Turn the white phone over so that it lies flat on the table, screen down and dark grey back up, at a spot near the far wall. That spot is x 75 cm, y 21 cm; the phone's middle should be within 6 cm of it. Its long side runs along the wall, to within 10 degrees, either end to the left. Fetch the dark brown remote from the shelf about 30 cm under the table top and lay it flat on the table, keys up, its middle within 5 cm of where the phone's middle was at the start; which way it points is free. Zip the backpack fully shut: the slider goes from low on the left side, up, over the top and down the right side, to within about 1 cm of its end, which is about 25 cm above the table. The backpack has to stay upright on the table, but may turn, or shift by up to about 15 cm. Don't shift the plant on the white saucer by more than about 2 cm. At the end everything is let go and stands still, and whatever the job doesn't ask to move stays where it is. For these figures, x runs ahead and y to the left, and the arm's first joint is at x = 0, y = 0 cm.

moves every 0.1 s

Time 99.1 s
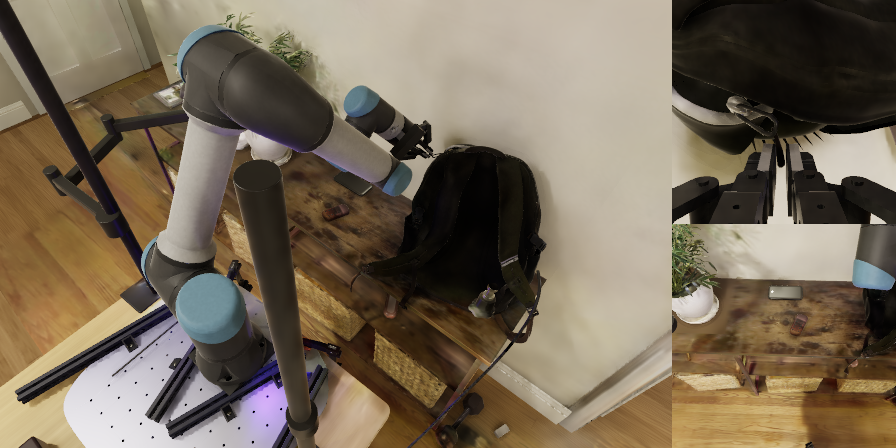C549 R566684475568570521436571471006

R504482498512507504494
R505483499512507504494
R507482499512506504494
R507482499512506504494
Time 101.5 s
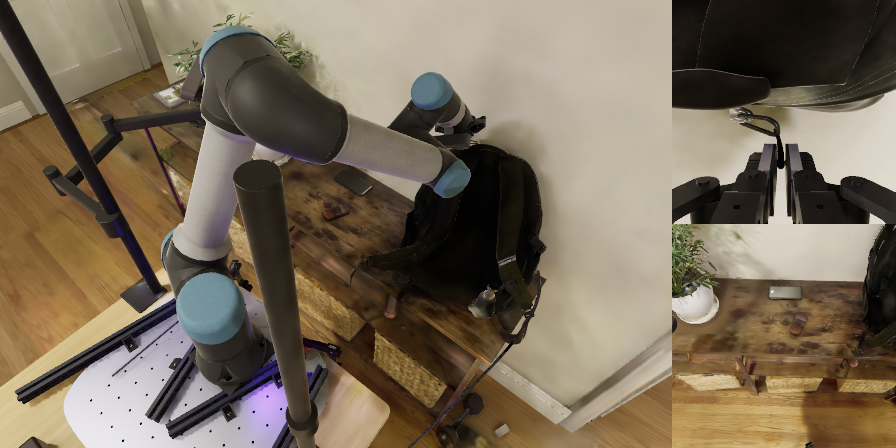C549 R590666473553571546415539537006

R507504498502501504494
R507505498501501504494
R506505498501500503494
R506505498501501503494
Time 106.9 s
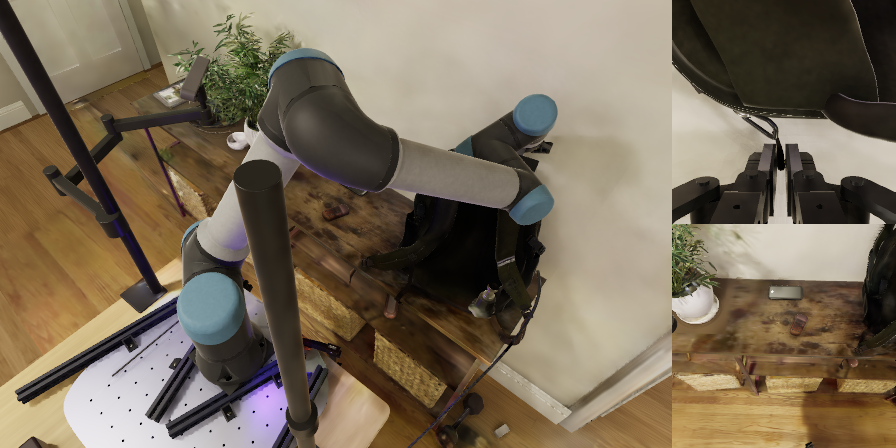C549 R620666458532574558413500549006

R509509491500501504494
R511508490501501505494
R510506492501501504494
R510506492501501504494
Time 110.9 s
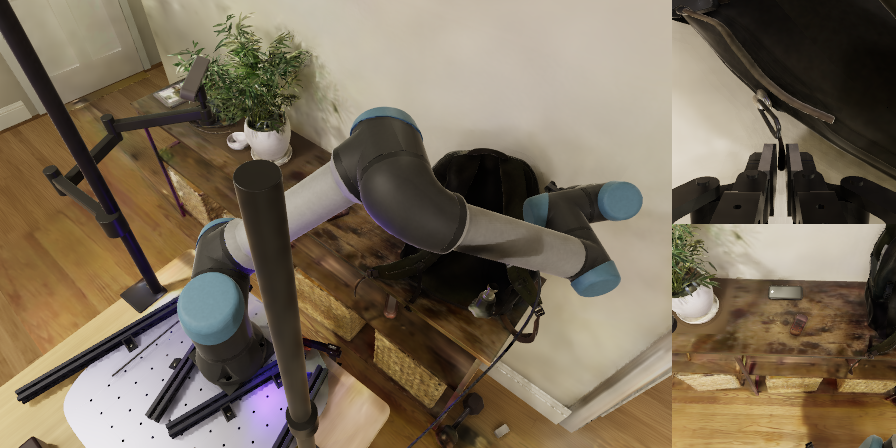C549 R644693437510573568427459555006

R501509499
R501510498500500502494
R500511498
R501511498500501502494
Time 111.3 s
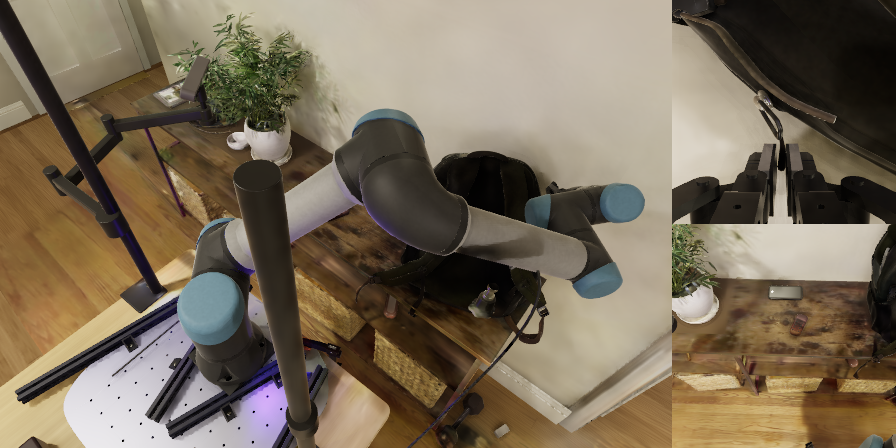C549 R645693436509572569427458554006

R501512498
R501512497
R500513497499500502494
R500513497
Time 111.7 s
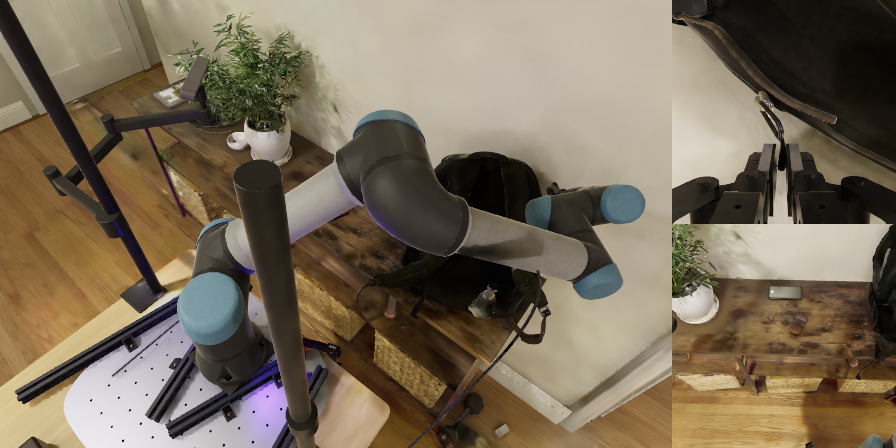C549 R645693436509572569428457554006

R500514496
R500515496499500503494
R500515496499500503494
R500516496499501503494
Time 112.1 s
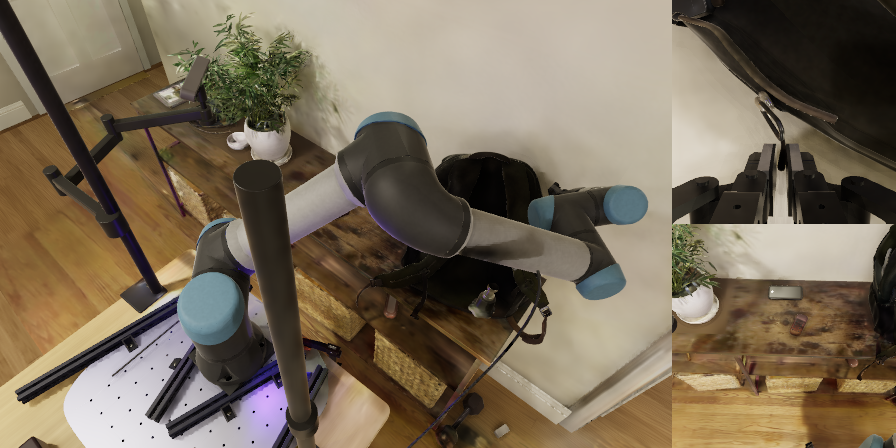C549 R646693436508572569428456554006

R500517495
R499517495
R499517495
R498517495
R498517495499500503494
R498517496499500503494
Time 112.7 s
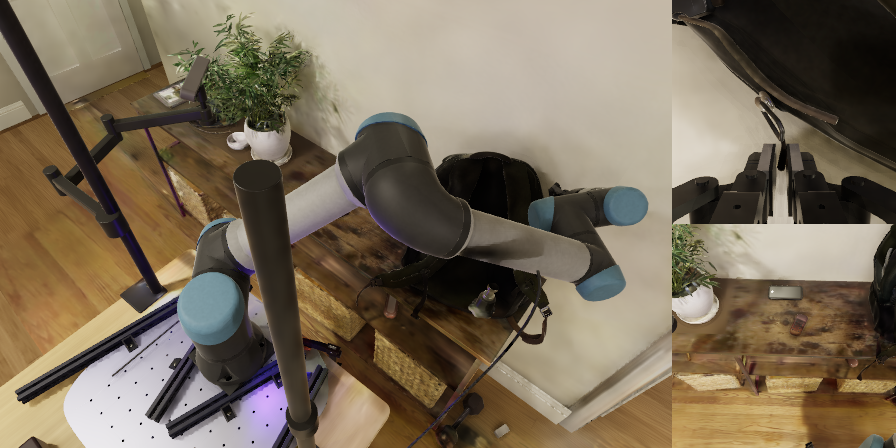C549 R646693436509571570429456554006

R498517496499500503494
R498517495
R498517495
R498517496
R498517496498500502494
R498517496498500502494
R498517496498501502494
R498517496498501502494
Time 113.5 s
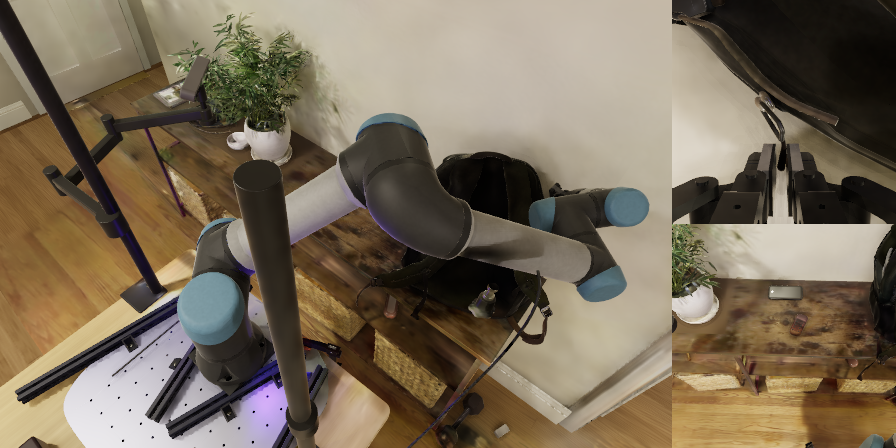C549 R646693436509571570429455554006

R497517496498501503494
R497517496498500503494
R497516496498500503494
R498517496
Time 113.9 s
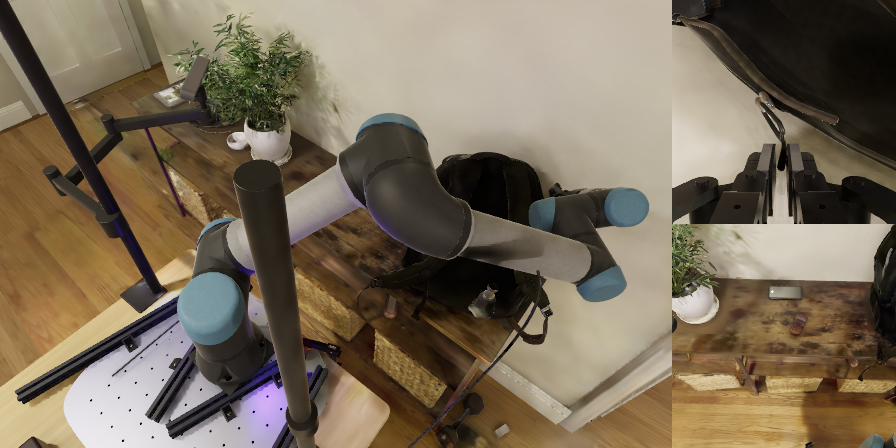C549 R646694436508571570429455554007

R498516496
R498512497499501501494
R497509497
R497509497499501501520
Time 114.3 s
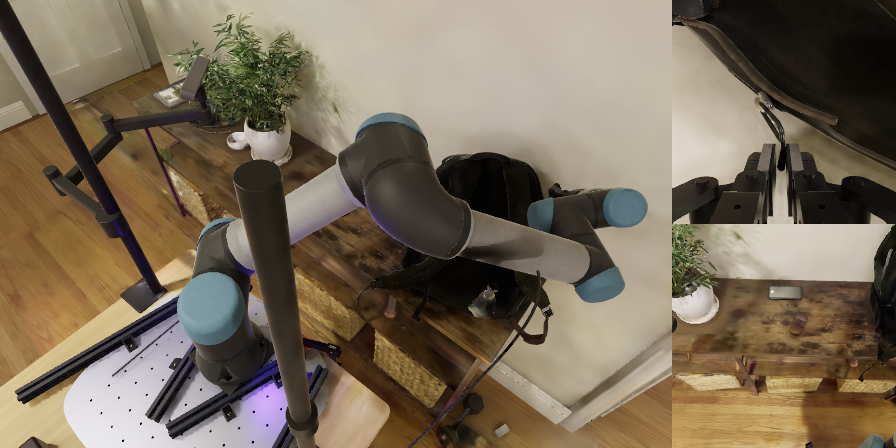C549 R646693436509570570429455554006

R498509497499500501520
R499509497499500501520
R499507498499500501509
R499506499
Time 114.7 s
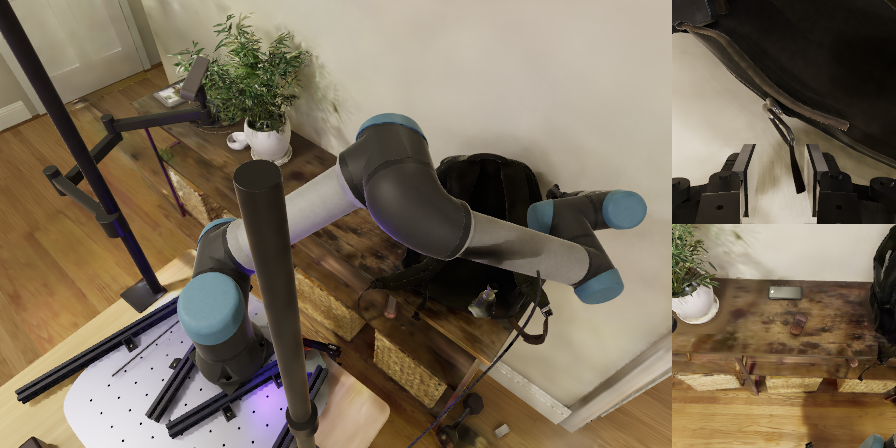C549 R646695436509571570429455554026

R500504499
R500503500
hold
hold
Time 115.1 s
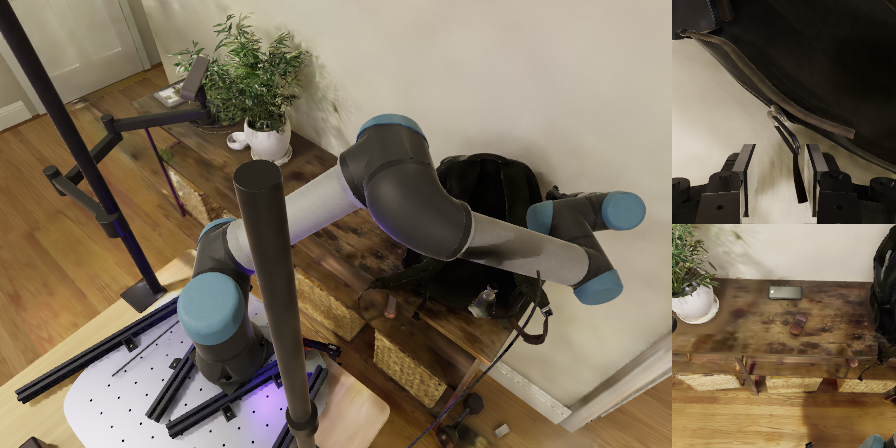C549 R646696435508571570430455555026

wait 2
R500495496
R499491492
R499487489
R499488492
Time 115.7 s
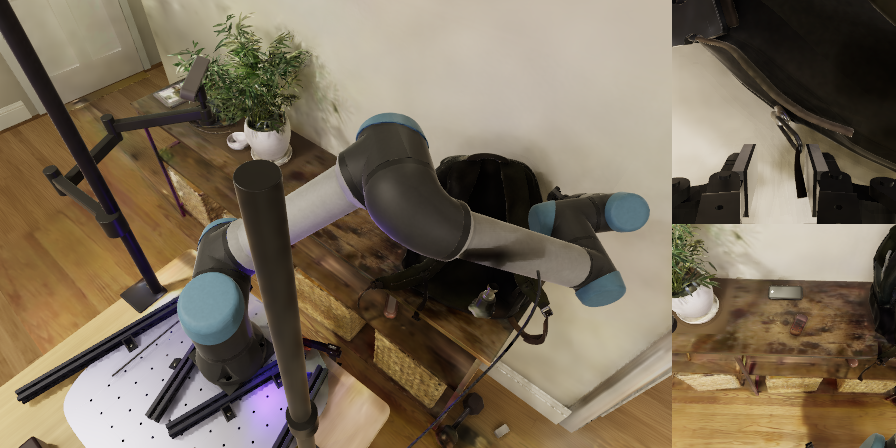C549 R645694433508572569430455555026

R499486491
R498484490
R498481488
R498482489
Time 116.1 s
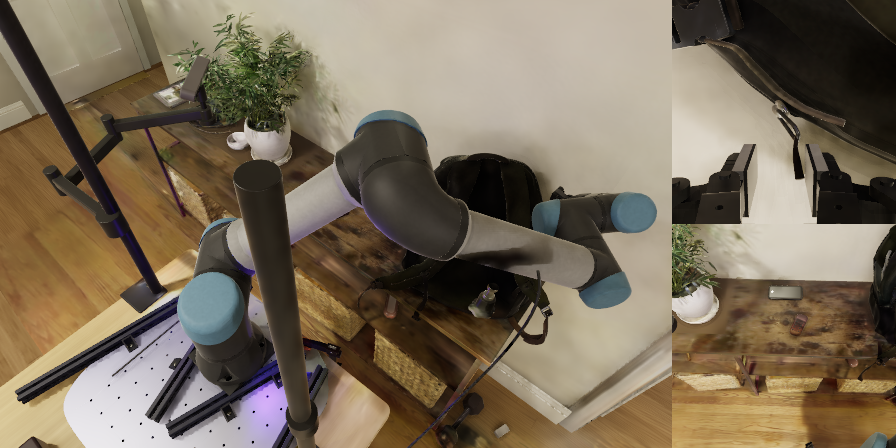C549 R645691429508572569430455555026

R498484491
R498484491
R498483490
R498482488
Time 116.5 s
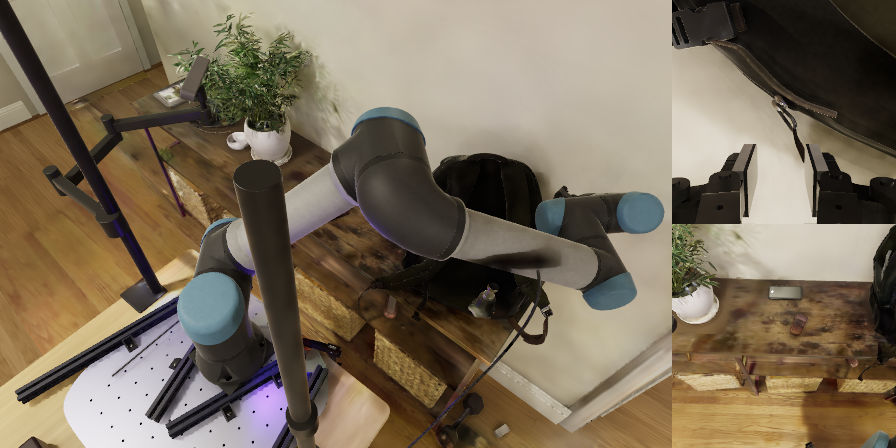C549 R644687426508572569430454555026

R497482488
R497481489
R498483491
R498483490
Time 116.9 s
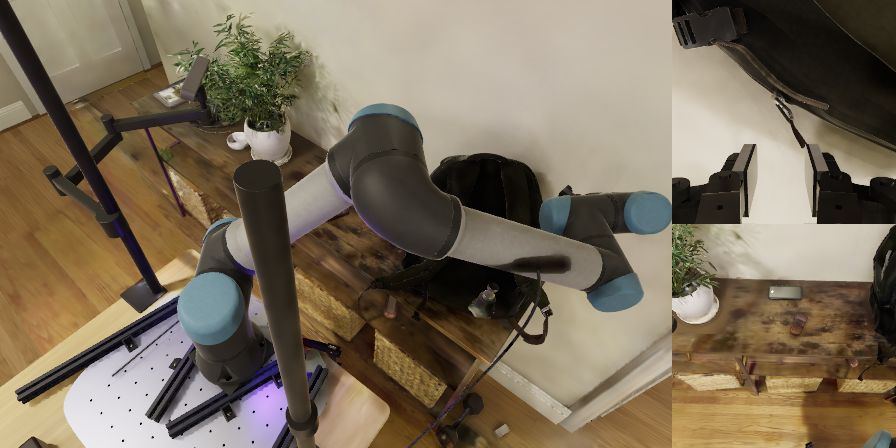C549 R643683422508572569430454555026

R498483489
R497481488
R497481489
R497482489
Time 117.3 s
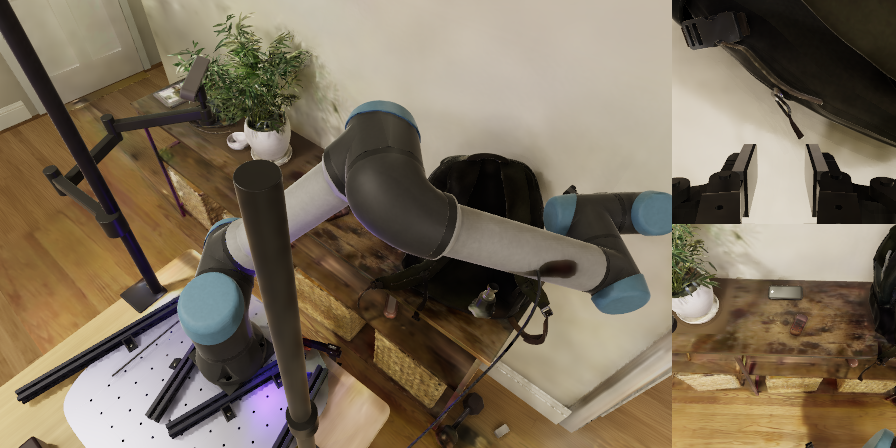C549 R642680419508572569430454555026

R498483491
R499488494
R499492498
R500493499
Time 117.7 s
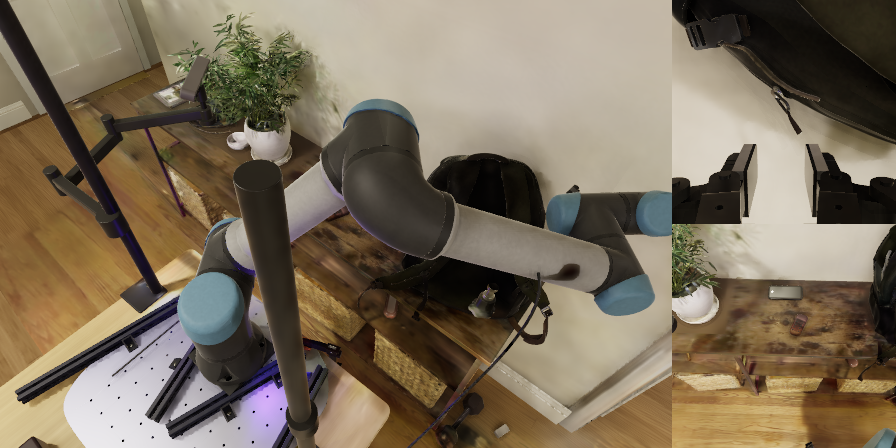C549 R642677416508572569430454555026

R500493500
R500493500
R500493500
R500495500
R500497500
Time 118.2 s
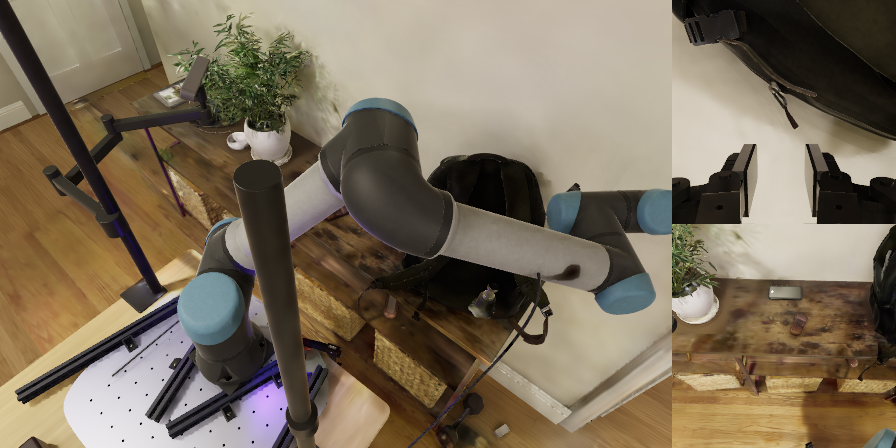C549 R642676416508571570430455555026

hold
hold
hold
hold
R498495503500500500529
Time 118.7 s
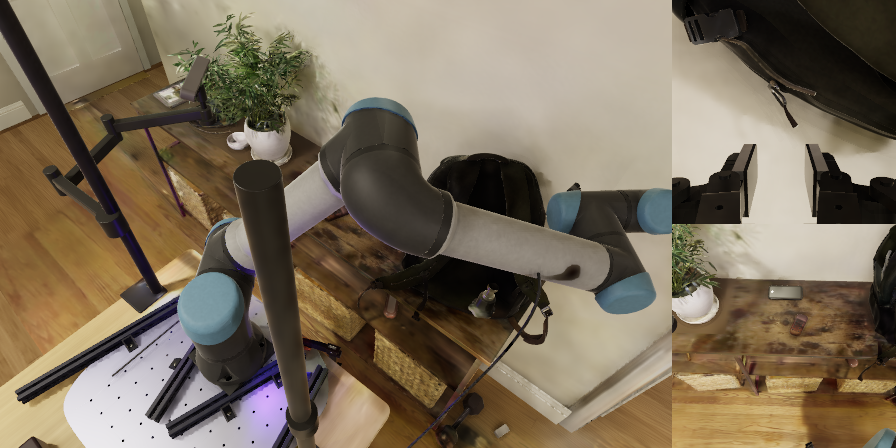C549 R642675416508571570430455555027

R496491506500500500529
R494487508500500500528
R493487509500500500515
R493487509
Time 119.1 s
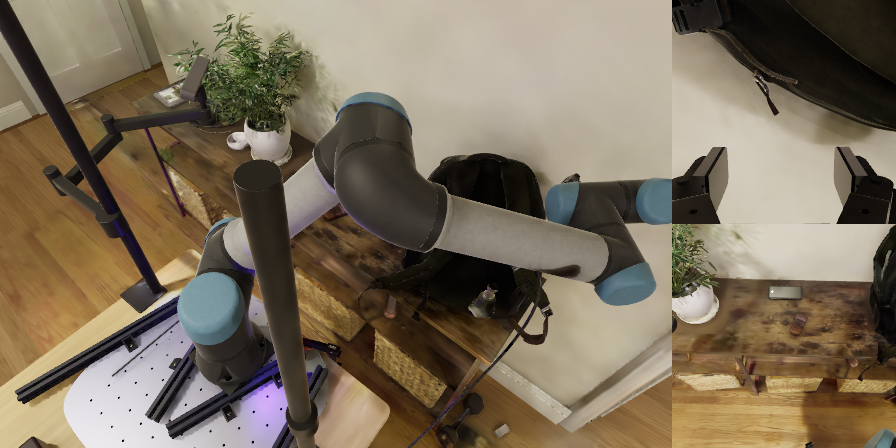C549 R641671418509571570429455555055

R493488510
R494488509
R495491507
R495491507499500501530
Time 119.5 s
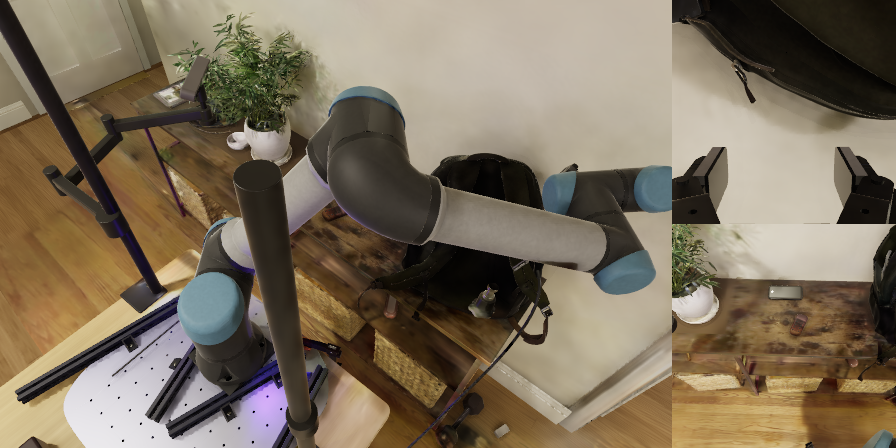C549 R639667421509571570429455555056

R494490508499500501530
R494487510500500500528
R494487510500500500515
R494487510
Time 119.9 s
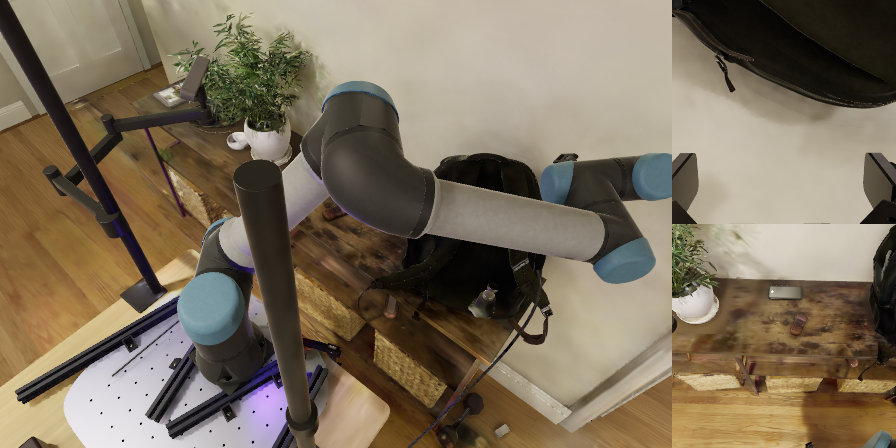C549 R637663424509571570429455555085

R493487509
R494486509
R496490507
R498495505
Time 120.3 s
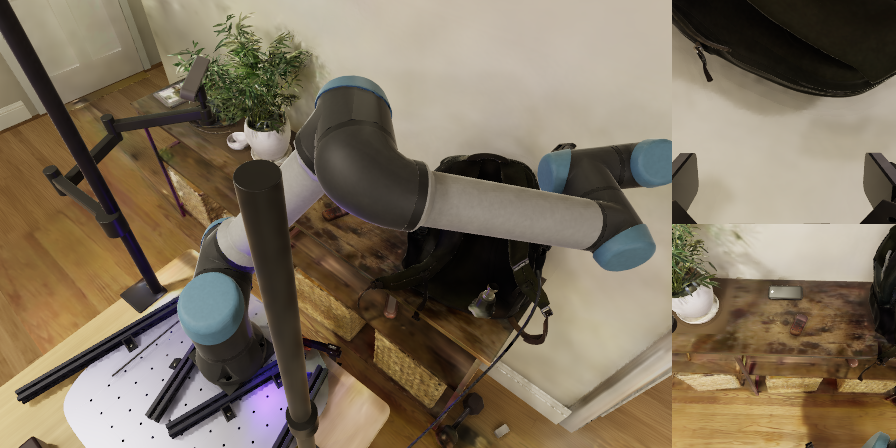C549 R635658426508572569430455555085

R499499502
hold
hold
hold
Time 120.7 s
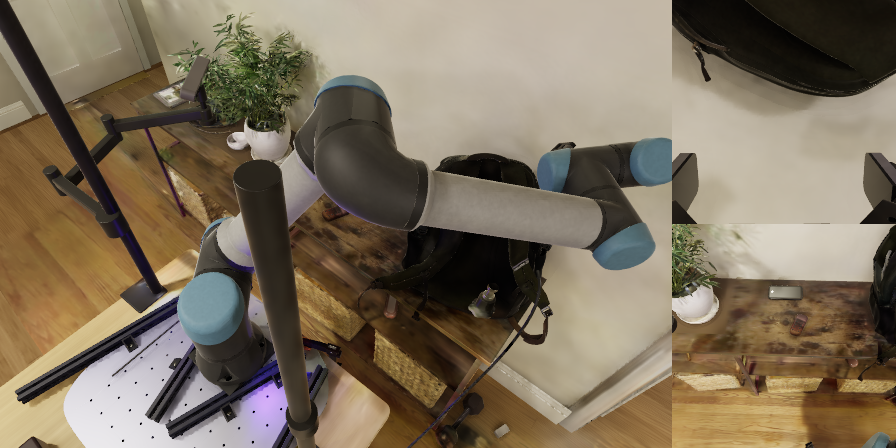C549 R634658427508572569430455555085

hold
hold
hold
hold
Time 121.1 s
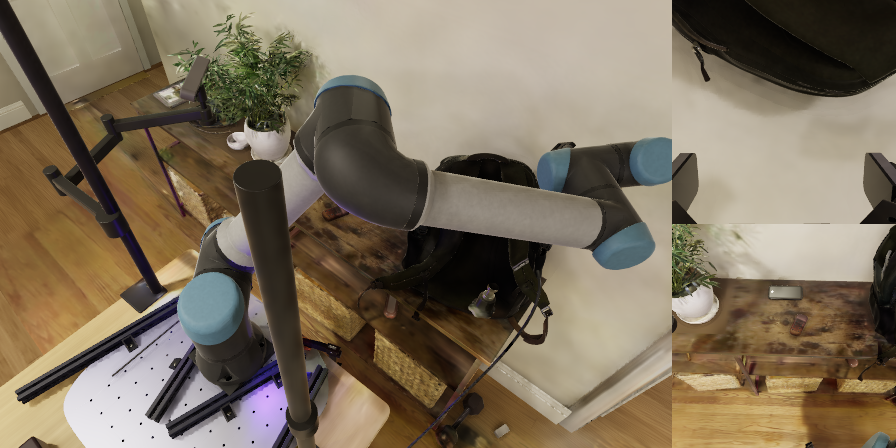C549 R634658427508572569430455555085

hold
hold
hold
hold
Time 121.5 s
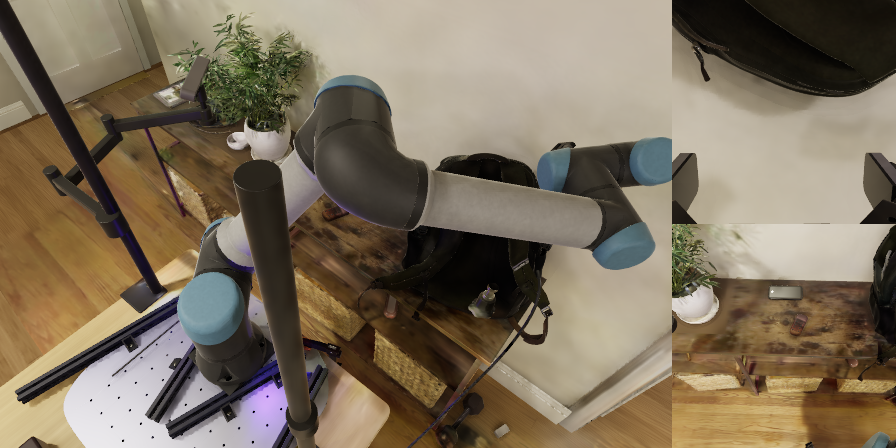C549 R634658427508572569430455555085

done
